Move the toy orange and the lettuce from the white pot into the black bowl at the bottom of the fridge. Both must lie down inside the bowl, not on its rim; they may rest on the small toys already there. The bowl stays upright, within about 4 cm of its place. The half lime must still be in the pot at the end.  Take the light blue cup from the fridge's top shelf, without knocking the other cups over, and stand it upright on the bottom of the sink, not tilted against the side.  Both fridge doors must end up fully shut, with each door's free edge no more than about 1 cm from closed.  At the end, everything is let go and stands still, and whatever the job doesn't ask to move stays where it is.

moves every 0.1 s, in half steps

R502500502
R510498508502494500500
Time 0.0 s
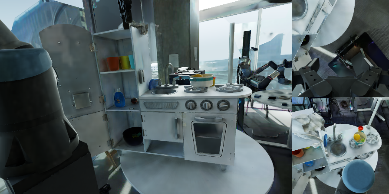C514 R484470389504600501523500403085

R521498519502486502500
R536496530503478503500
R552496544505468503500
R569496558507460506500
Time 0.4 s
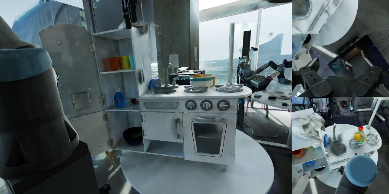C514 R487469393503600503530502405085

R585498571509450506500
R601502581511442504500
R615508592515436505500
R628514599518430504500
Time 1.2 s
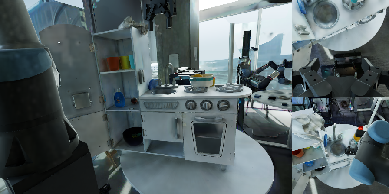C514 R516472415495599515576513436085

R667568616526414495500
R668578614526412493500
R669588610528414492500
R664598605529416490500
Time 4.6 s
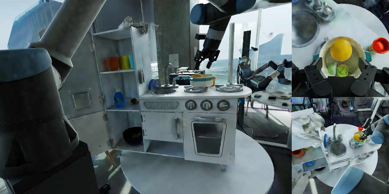C514 R573519453480590538591503541073

R495542525499500504500
R496532520
R496530520
R493532521
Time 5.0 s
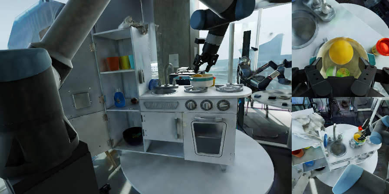C514 R572524455478590538591505541073

R493534521
R491538523
R491534521
R490534518
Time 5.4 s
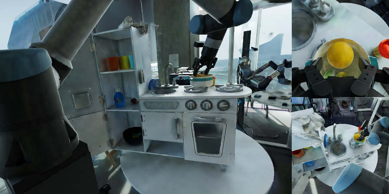C514 R571528457479590538591504541073

R490534518
R491526512
R494518511
R494510507
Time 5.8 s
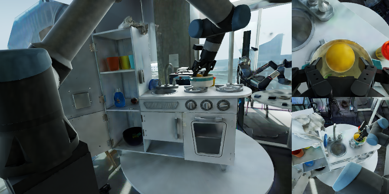C514 R571531459479590538591504541073

R497506505
R497504503
R497502503
R497502503500500500460
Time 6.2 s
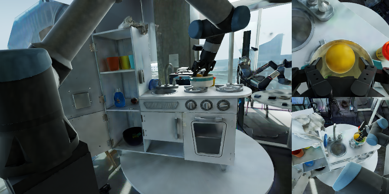C514 R570532459479590538591504541073

R498500502500500500460
R498500502500500500460
hold
R500500500500500500460
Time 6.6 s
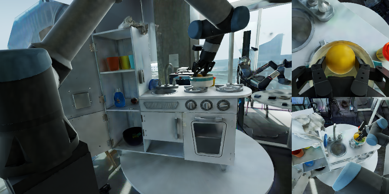C514 R570532459479590538591504541056

R500498498500500500460
R500498498500500500460
R500498498500500500460
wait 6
R504484493
R507472487
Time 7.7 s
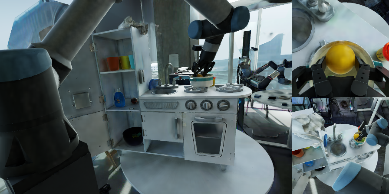C514 R570532459479590538591504541056

R510436482498502500490
R515402477496506499490
R502372470493514496490
R487352465489520494490
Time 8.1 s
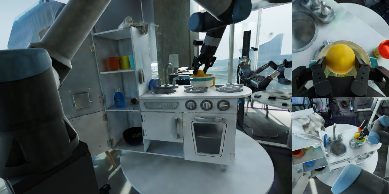C514 R570523457479591537592506539056

R452354447486528491490
R423362430484532490490
R395374416482536490490
R413406430485528493490
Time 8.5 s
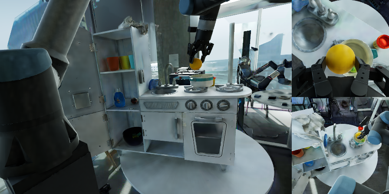C514 R564509451485593534596505529056

R405412427486530491490
R398412423486532491490
R387406415484534490490
R382404411484534490490
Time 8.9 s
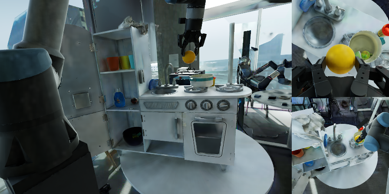C514 R552499442492595529599503516056

R382406411484532490490
R400420423487524493490
R417434437493516494490
R444454457497510497490
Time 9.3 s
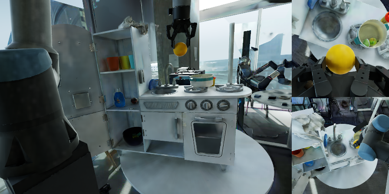C514 R539488432498597523600501503056

R465470472498506498490
R481482486
R491488492
R497492495
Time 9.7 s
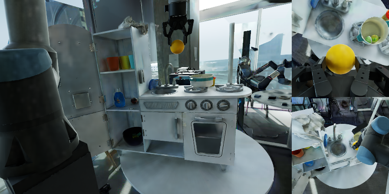C514 R535485429499597523600500501056

R498494498
R498494498
R500496498
hold
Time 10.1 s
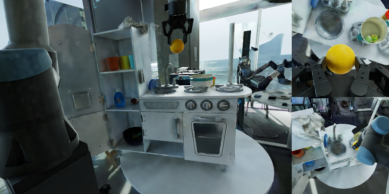C514 R535485429500597523600500501056

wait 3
R498508502
R490530508
R474564515498500502490
R455604521
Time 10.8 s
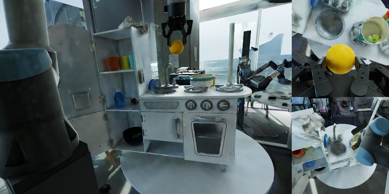C514 R534486429500597523600500501056

R431646526
R404680527496502501490
R377708521
R350724511494502501490
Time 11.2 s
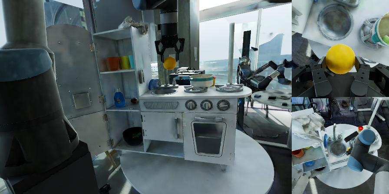C514 R524507432500598521600500500056

R376676504
R357678492494502501490
R340678476494502501490
R314684460494502501490
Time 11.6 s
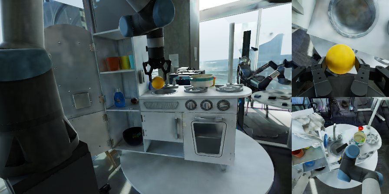C514 R507529432500598519600500499056

R348644463
R337636449
R334624436496502501490
R327618422
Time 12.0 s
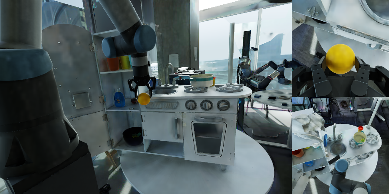C514 R487546426500598517600500499056

R326606414496502499490
R341588413
R367566422
R400546440
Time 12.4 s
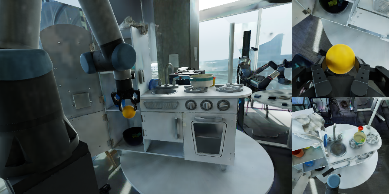C514 R468557416500599516600500498056

R435528459
R462516476
R480510488
R489506494
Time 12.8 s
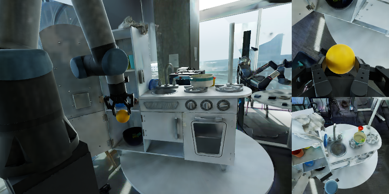C514 R462560413501599516600500498056

R495504497
R497504497
hold
hold
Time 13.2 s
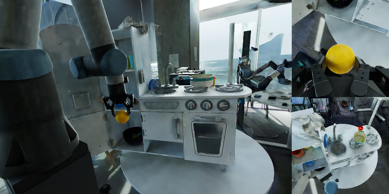C514 R462560412500599516600500498056

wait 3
R501500504
R507504516500504498490
R513510534505506495490
R523520556508508491490
